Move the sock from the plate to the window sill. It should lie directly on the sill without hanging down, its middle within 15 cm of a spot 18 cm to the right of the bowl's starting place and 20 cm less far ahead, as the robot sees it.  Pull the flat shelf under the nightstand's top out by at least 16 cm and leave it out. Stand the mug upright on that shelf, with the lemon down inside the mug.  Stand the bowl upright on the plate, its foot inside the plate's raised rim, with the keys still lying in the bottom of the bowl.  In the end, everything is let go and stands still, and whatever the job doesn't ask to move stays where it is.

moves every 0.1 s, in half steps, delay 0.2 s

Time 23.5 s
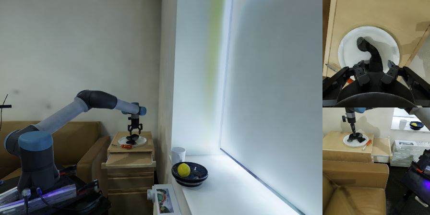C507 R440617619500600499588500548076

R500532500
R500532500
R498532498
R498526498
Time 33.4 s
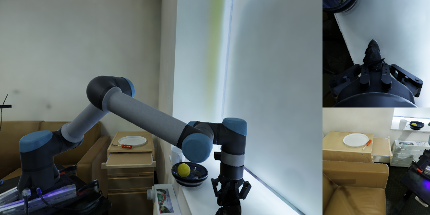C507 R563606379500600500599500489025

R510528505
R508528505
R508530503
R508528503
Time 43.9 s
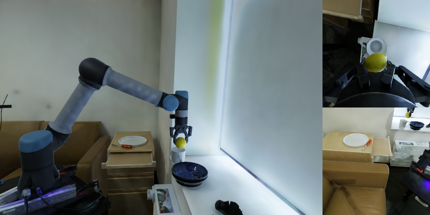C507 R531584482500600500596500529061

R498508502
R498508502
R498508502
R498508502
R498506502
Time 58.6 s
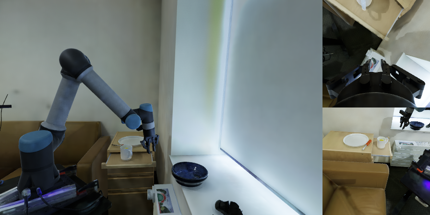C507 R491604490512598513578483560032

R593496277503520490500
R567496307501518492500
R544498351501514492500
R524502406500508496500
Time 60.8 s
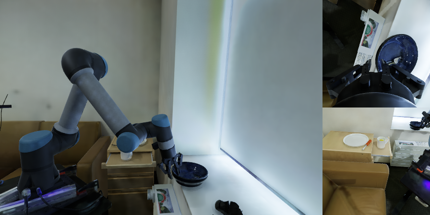C507 R519609433524596513586473544032

R504510504
R502508502
hold
R500498500
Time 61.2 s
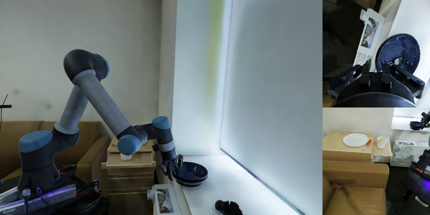C507 R519611433524596513586473544032

R500496502
R500496500500500500492
R500494500500500500492
R500492500500500498468
R500490500500500498475
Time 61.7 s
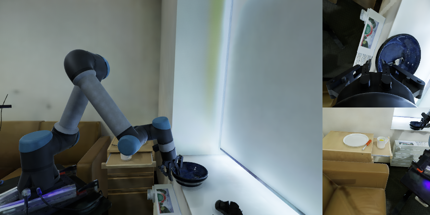C507 R519612433524596513586473544028

R500488500500500498476
R500488500500500500488
R500484500500500500488
R500480500500500500488
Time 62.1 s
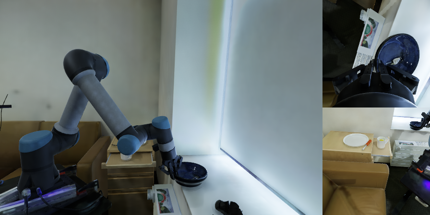C507 R519611433524596513585473544012

R502474500
R502470500
R504466500
R504464500
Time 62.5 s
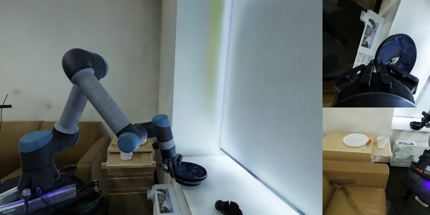C507 R519608433523596513586473544011

R506472500
R504482500
R506488500
R504488500
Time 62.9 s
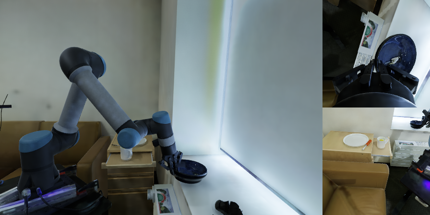C507 R519605433523596513586473544011

R504488500
R504490500
R504492500
R502494500
R502496500
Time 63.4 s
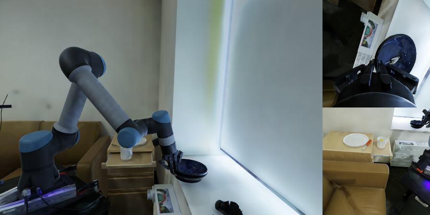C507 R519604433524596513586473544011

hold
hold
hold
R493498515
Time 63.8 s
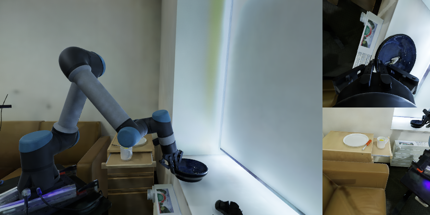C507 R519604433524596513585473544011

R470494554500502500490
R433490607498504502490
R394486652498508502490
R360482676498510504490
R330482680500510502490
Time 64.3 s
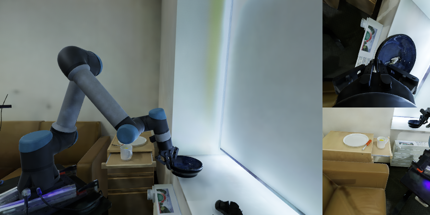C507 R512602445524596512586473543011

R309484669500510500490
R299490646500510498490
R305492617500510498490
R325496586500510498490
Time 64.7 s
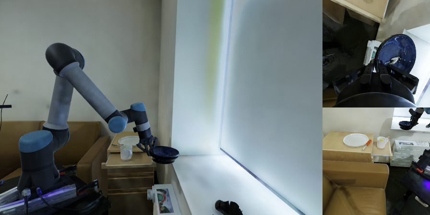C507 R482599476524597510589474537011

R361498555502508498490
R412502530
R461502511
R490502501
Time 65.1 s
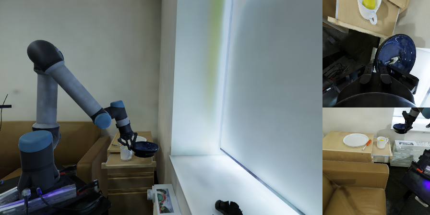C507 R453598491526596509591473532011

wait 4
R503500514500496500490
R514498553500484500490
R524496615500468500490
R526500677500450500490
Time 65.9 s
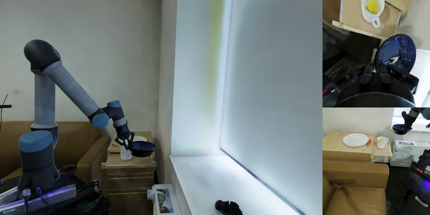C507 R450598494526596510590472533011

R511506728500438500490
R486518764500430500490
R453530786502426500490
R419542786502426500490
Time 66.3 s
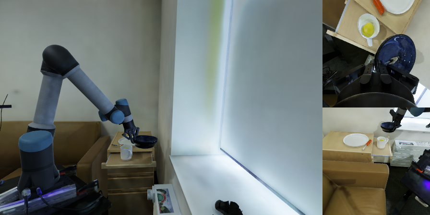C507 R454598525522596517576472559011

R394548766502432500490
R381550727502440498490
R391546674502452500490
R421534606500470500490
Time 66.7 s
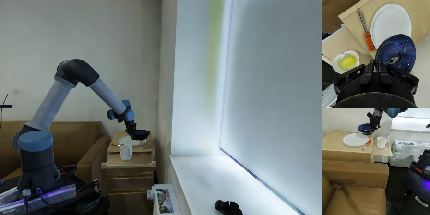C507 R440603575514595527543470585011

R463520549498486502490
R489510511
R498508502
R498508500
